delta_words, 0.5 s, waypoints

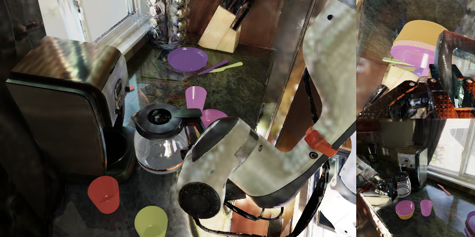R 81 580 491, 14 55 82, -97 25 0, 18. Camera 684, 0 70 71, 100 0 0

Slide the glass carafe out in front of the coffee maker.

R right 21 down 19 near 3 cw 2 tipleft 2 close 18
